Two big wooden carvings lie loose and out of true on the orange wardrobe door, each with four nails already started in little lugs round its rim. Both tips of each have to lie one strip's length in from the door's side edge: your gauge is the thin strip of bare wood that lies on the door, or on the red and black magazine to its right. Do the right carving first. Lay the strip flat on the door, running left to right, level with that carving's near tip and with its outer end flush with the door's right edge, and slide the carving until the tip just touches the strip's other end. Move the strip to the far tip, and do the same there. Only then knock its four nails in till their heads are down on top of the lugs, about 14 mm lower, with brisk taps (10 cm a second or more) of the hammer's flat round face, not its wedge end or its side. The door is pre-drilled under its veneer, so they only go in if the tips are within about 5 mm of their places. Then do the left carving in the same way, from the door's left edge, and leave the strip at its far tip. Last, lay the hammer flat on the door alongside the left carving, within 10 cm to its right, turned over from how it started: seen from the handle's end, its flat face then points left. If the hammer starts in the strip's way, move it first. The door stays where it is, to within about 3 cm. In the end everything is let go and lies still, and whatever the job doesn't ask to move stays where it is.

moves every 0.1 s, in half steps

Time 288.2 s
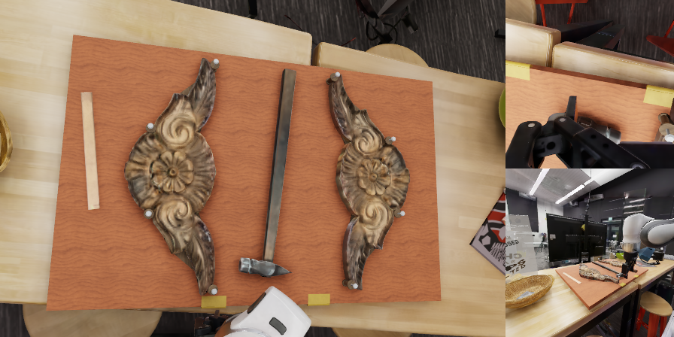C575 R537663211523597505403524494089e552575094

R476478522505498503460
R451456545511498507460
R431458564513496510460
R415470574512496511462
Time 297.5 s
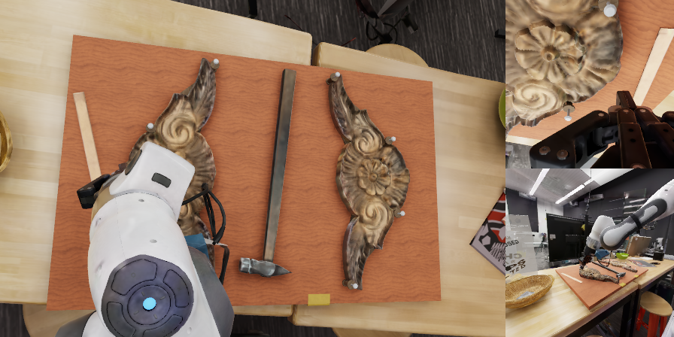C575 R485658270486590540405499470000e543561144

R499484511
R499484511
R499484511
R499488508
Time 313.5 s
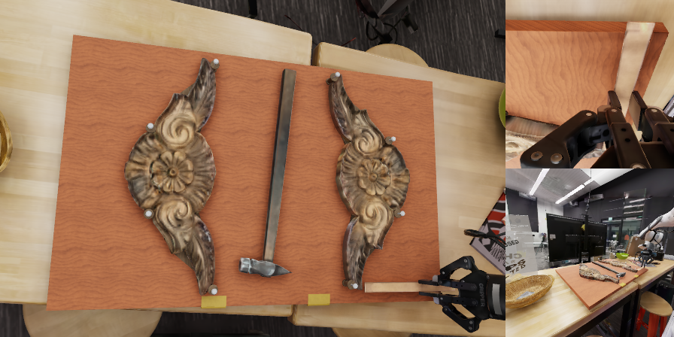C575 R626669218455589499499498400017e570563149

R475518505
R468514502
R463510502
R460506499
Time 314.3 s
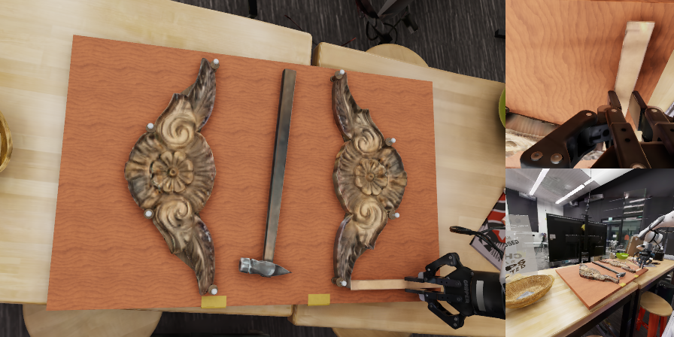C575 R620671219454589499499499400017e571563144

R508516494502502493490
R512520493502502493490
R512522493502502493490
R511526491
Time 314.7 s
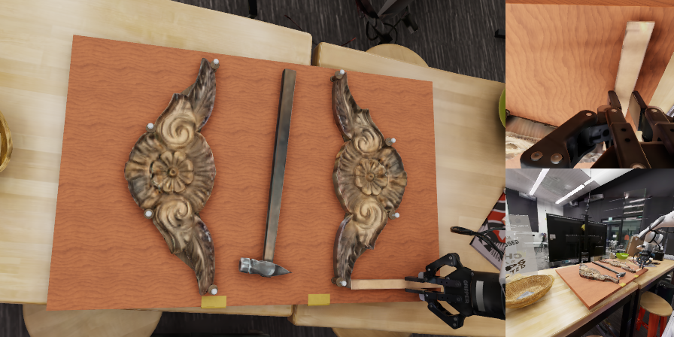C575 R620671219454589500499499400017e571563144

R508528494
R506530495
R506526495
R506522498
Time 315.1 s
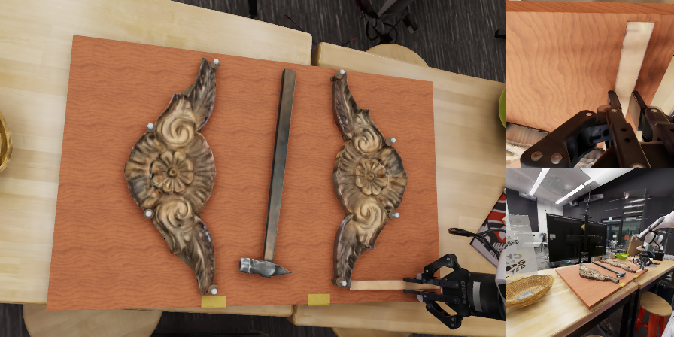C575 R621673219455589500499499400017e571563145

R504518499
R504516499
R504516499
R504516499
R503516497
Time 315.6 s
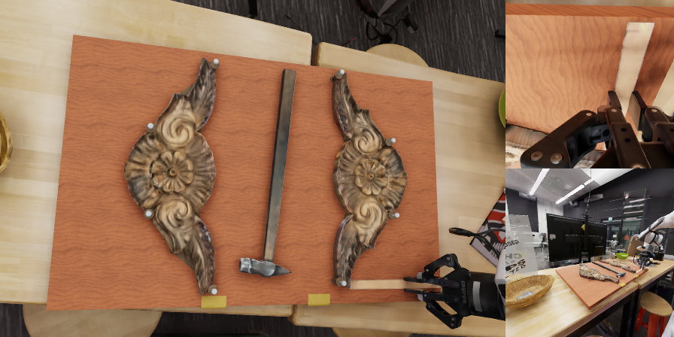C575 R621673219455589500499499400017e571563145

R500514497
R500514497
R500514497502502499540
R500514497502502499540
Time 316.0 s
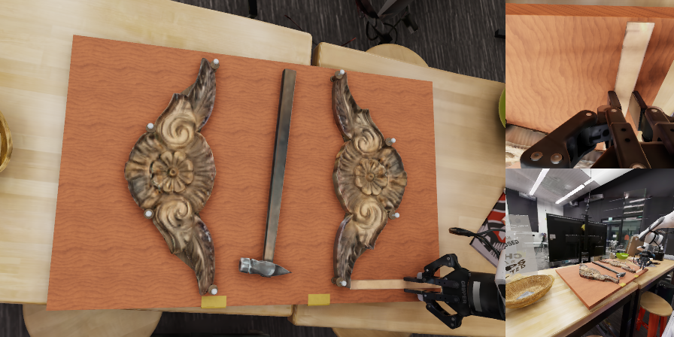C575 R621673219455589500498499400022e571563145

R500514497502502499540
R499512498502500499540
R494480502497506497540
R488448504495512497540
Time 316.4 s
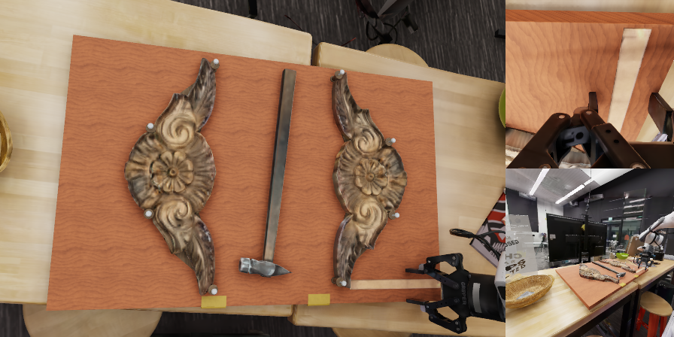C575 R622674218456590501498500400054e571563145

R500500500500500500535
R500500500500500500525
R505506493500498500516
R503500497500500500507
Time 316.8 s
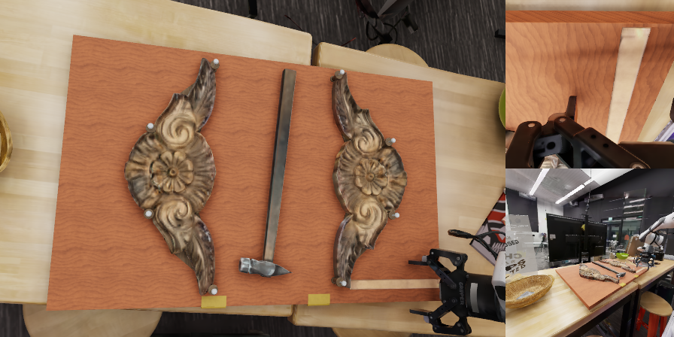C575 R621675218456590501497499400089e571563144

R503494503
R503492503
R503492503
R503492503
R499462506497506500500
R496434508495514497500
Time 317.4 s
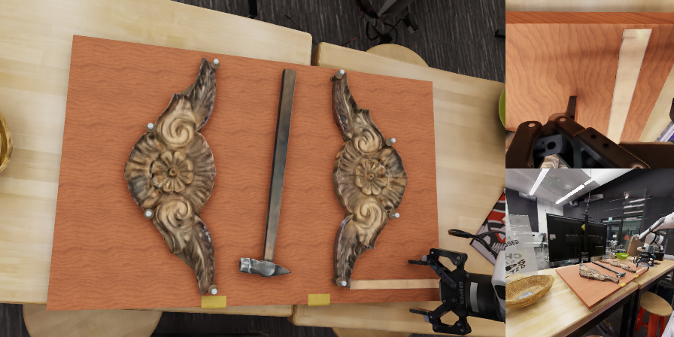C575 R622674219457590501496499400089e571563143

R491428508488526494500
R484428500484536493500
R482438494481544492500
R481446489480548491500
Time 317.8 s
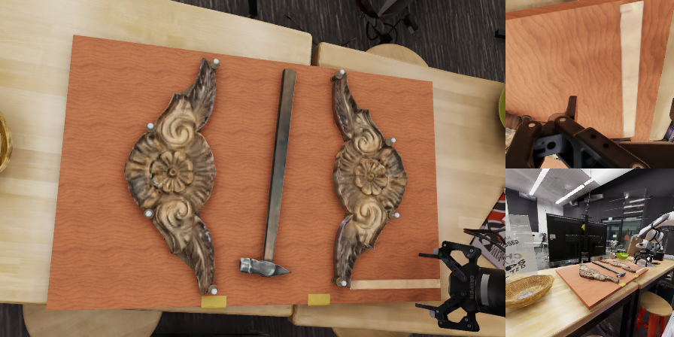C575 R621666222461592503479494403089e571563137

R478454489477550490500
R474460487476550489500
R473466489476550489500
R473472489476550489500
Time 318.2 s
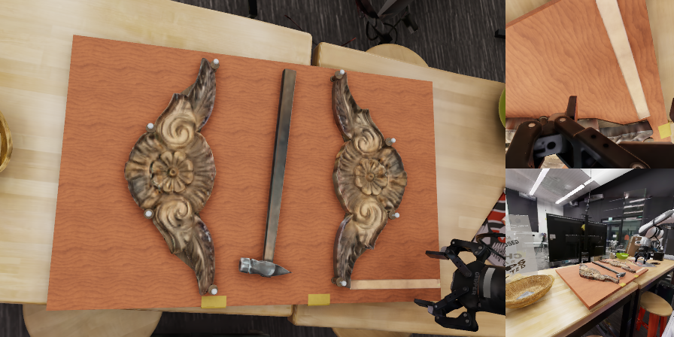C575 R618661224466594502455486412089e570563133

R473476489476550489500
R473482489474550487500
R471486490474550487500
R471490493475552485500
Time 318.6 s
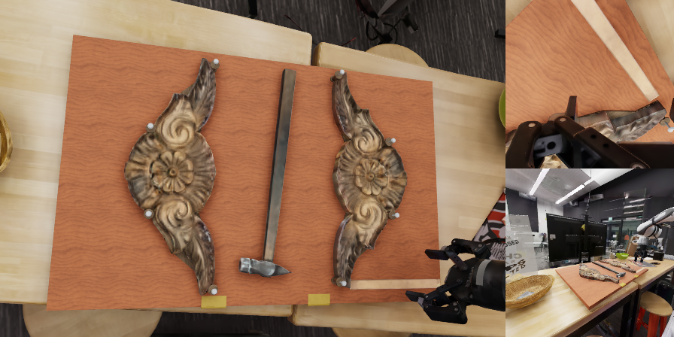C575 R613659226470595500435479427089e568562131

R471494493475552485500
R472496494475552485500
R473498496476552483500
R475498497476552483500
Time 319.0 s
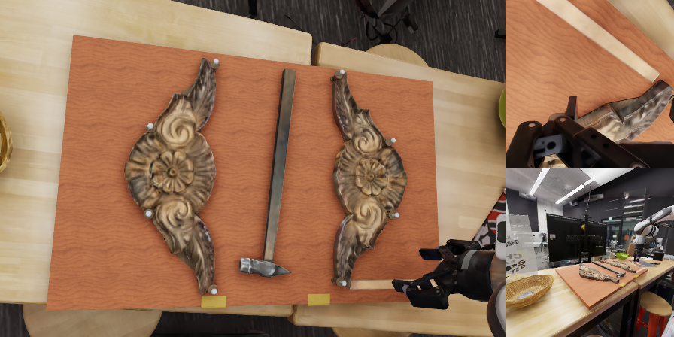C575 R608658229474597496418476448089e566562132

R477500498476552483500
R477500498475552482500
R480502498473552483500
R480504498473550483500
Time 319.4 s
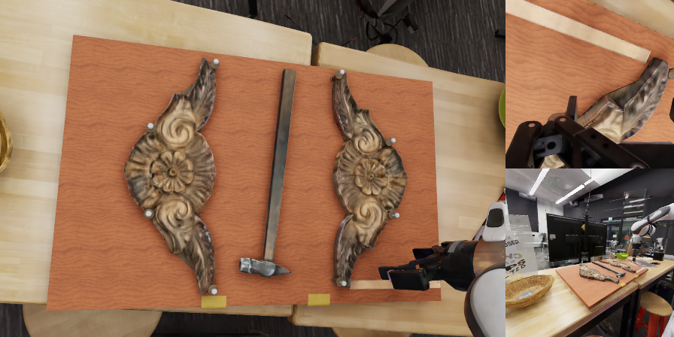C575 R603657231478597493407477472089e564562133

R483504498471550483500
R483504498471552483500
R483500498469552484500
R487498500468552482500
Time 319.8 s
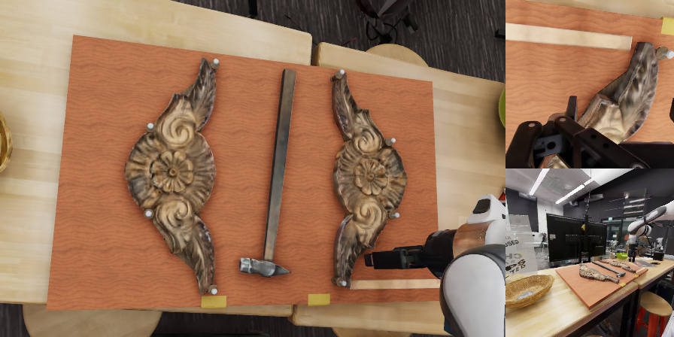C575 R598658233481597489402480495089e562561135

R487496503468552482500
R487496503469552484500
R494496499476538486500
R496494498477534488500
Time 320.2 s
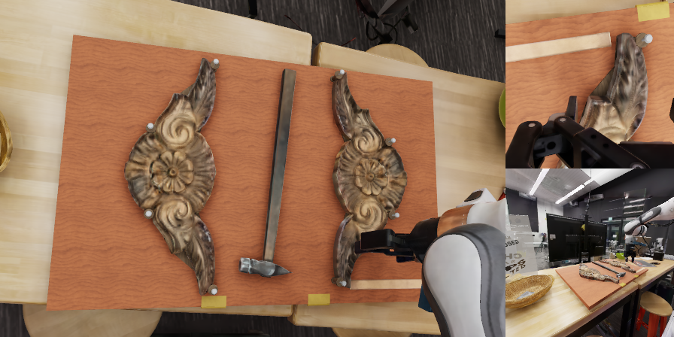C575 R594659236483597482403487521089e561561141

R496494498478534489500
R494492499477534490500
R497494497481526492500
R496494498481524492500
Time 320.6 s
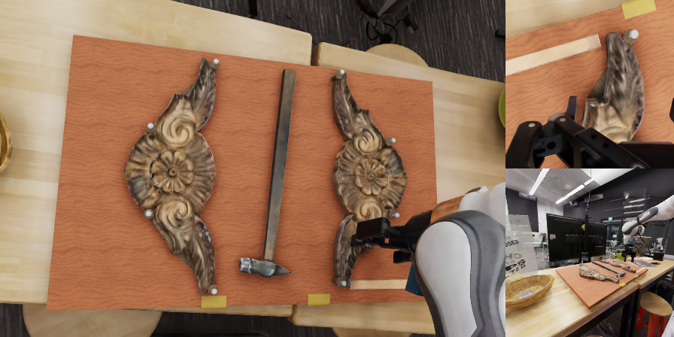C575 R592658237484596478406492534089e561561144

R493496498482526494500
R490494500481528492500
R490494500482528494500
R493494498486522496500
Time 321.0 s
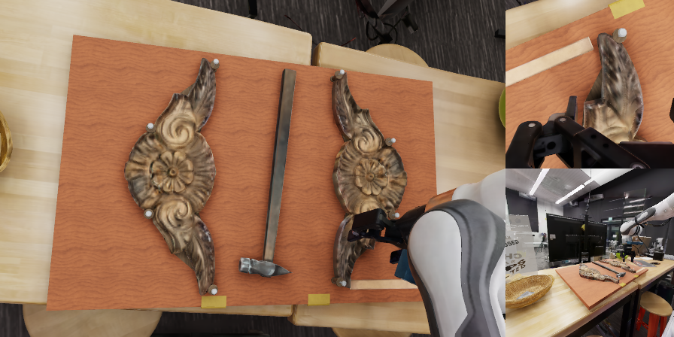C575 R591659238485596475410497544089e560561146

R496494495487516497500
R498494494490510500500
R499494493490508500500
R499494493493508501500
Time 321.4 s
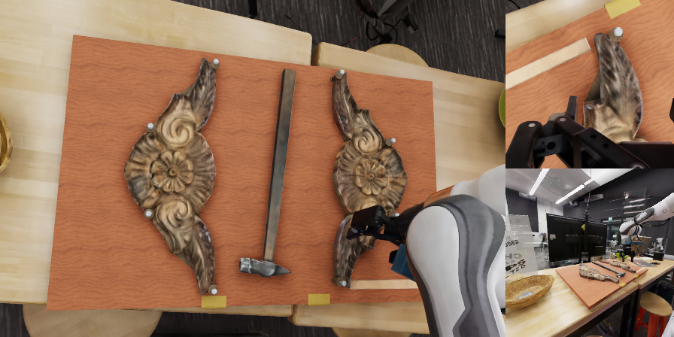C575 R590659238485595474411498547089e560561147

R499494493493508501500
R501494494493506501500
R500496497
hold
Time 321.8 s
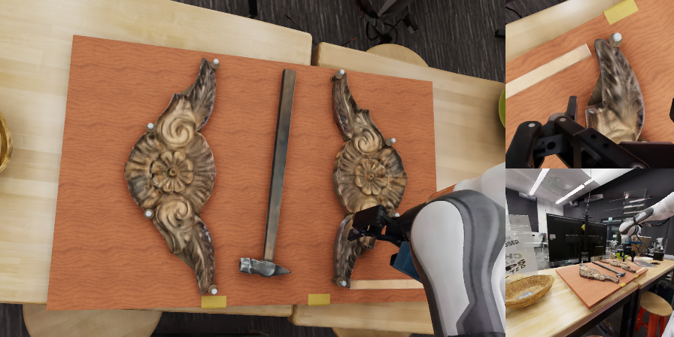C575 R590658237484595472413500549089e560561148

hold
hold
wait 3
R505518516
R511536530502498499500
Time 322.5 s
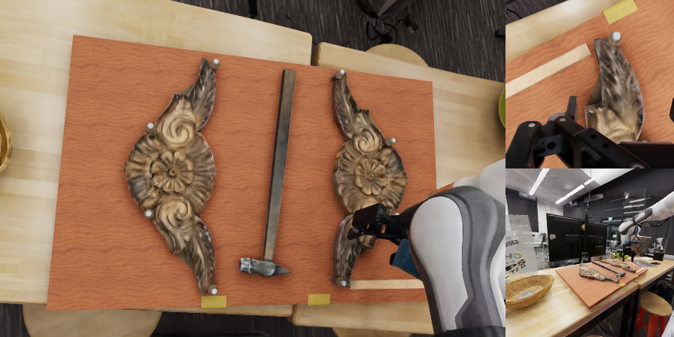C575 R590658238483594471413500549089e560561150

R514538533
R515548534
R514550530
R513548526504496499500
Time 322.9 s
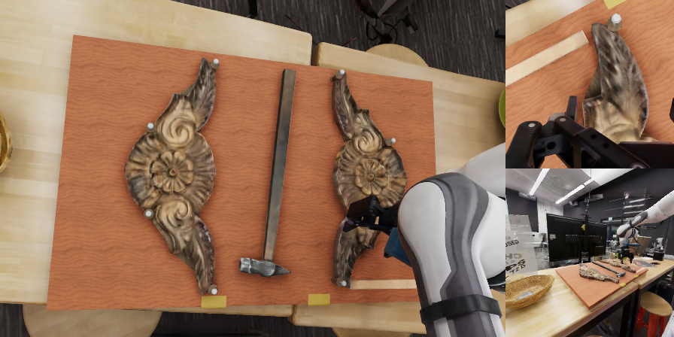C575 R591664241484594470413501550089e560562155

R511536520506494501500
R510532515506494501500
R509528511506496501500
R508528509506496501500
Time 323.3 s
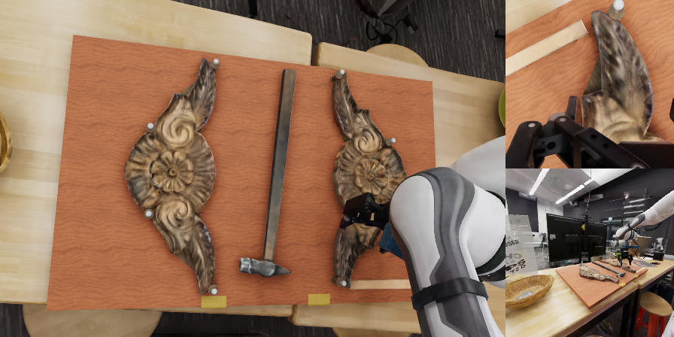C575 R592668242484594469413501550089e560563158

R506528508506496501500
R505530506506496501500
R505530506507496499500
R505528503507496499500
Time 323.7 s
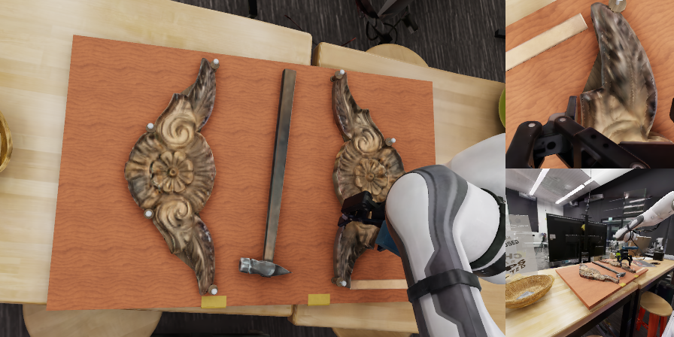C575 R592671243484594469413501550089e560563160

R504524502507496499500
R503518500506496501500
R503514500506496501500
R501512502506496501500
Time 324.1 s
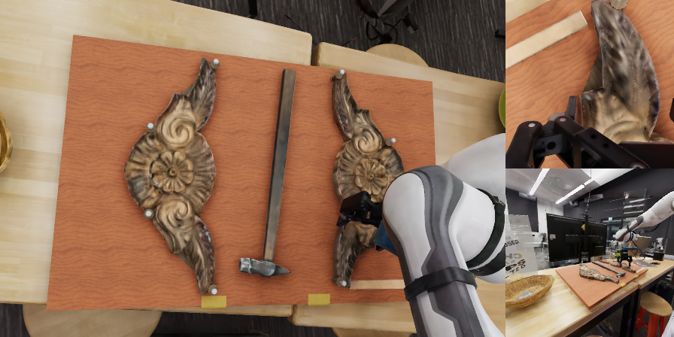C575 R592672243484594469413502550089e560563160

R501512502506496501500
R503512500506496501500
R503510500506496501500
R502506499
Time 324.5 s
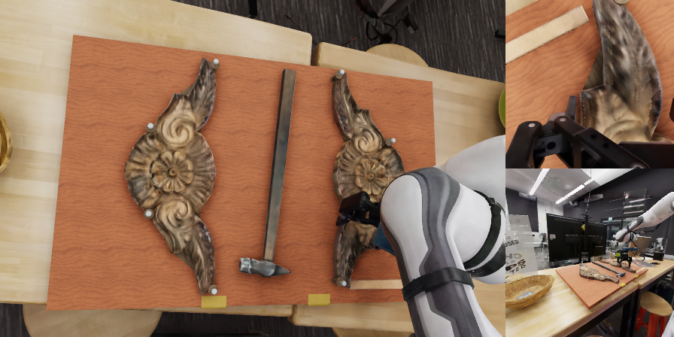C575 R593673243484594471413501549089e560563160

hold
hold
R499496498
R497496497
R496496498
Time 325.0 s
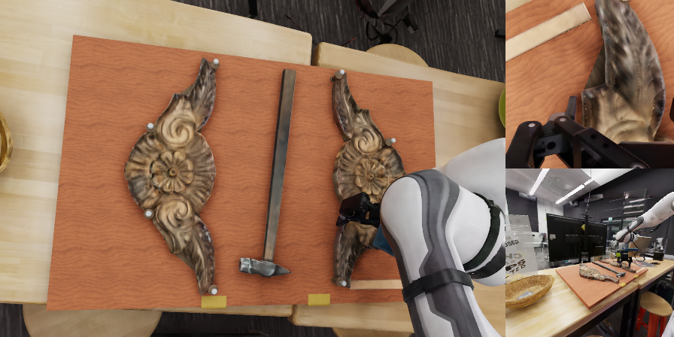C575 R593674243484595471412500548089e560563160

R496496498
hold
hold
hold
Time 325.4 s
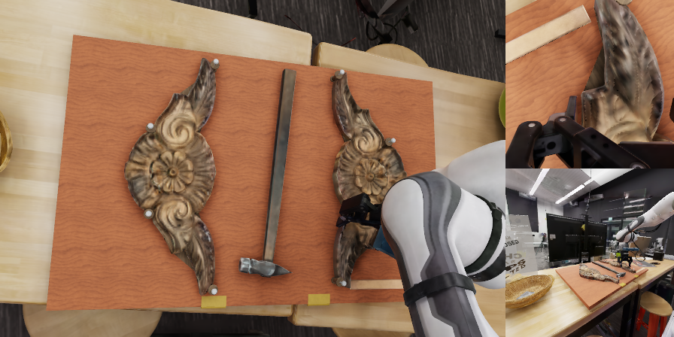C575 R593673243484595472412500548089e560563159

hold
R498502501499500498460
R500500503499500498460
R501500502499500498460
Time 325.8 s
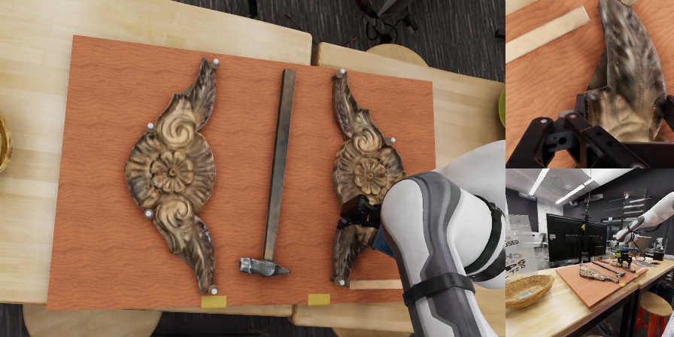C575 R593673243484595472412500548076e560563159

R501500502500500500460
R501500502500500500460
R501500502500500500460
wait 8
R507500499499498498490
R512500498499494498490
R513500497499494498490
R516500497
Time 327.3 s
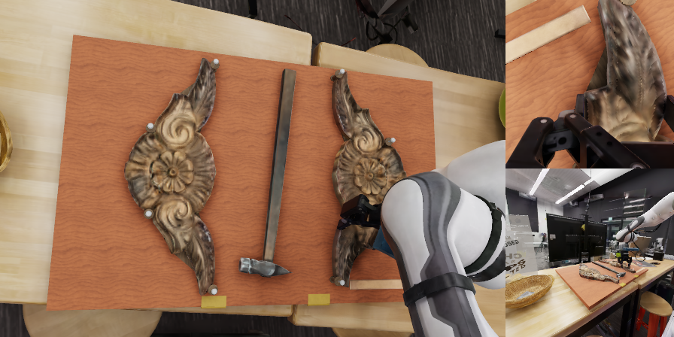C575 R593673243484595472412499548076e560563159

R519500498
R519500498
R519500498
R517500499
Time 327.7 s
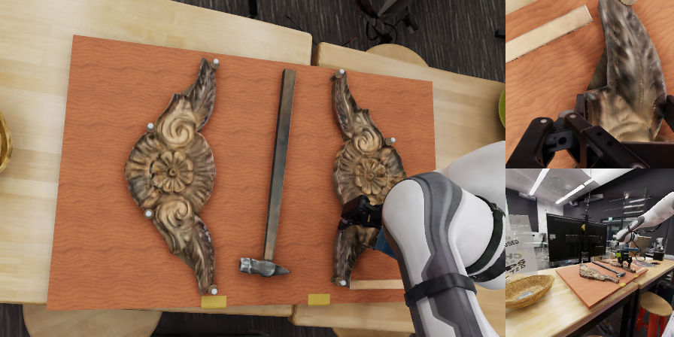C575 R593673242484595472412499547076e560563159

R517500499
R514500499
R513500500
R510500500
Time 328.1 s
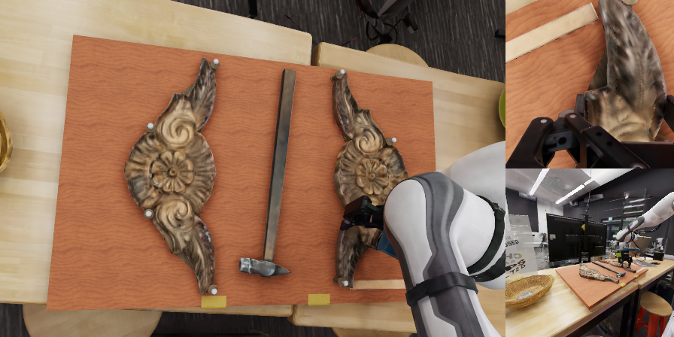C575 R594673242485595472411500546076e560563160

R507500499
R504500499
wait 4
R502500496498504501490
R506500495
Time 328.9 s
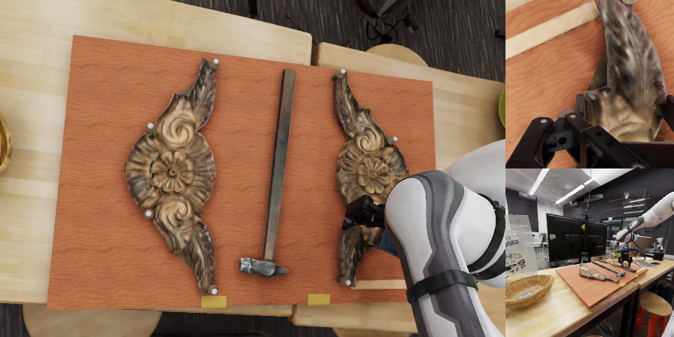C575 R595673243486595471411500546076e561563160

R505500496
hold
hold
R496500498
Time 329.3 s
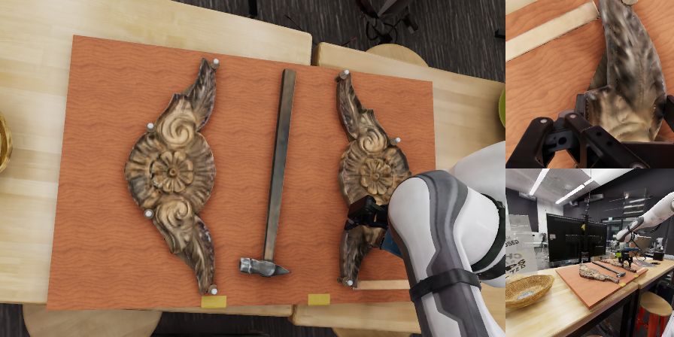C575 R596673242485595471411500546076e561563160

R496500498
R496500498
R496500498
R496500498
R496500498
R496500498
R496500498
R494500499
R494500499
R496500501
R496500501
R496500501
R496500501
R496500501
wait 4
R498500501502500499514
R498500501502500499513
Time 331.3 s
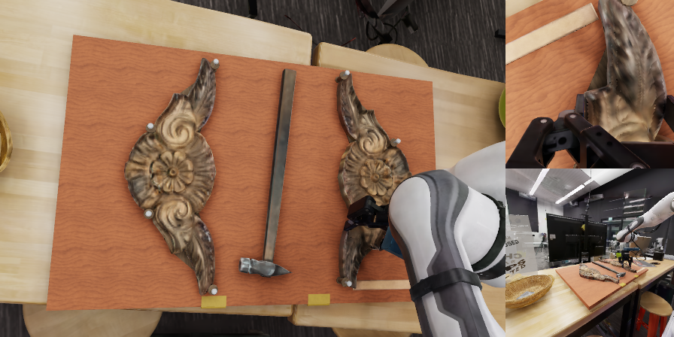C575 R596673242485594471412500547079e561563160

R498500501502500499513
R498500501502500499507
hold
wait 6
R503460497502496499500
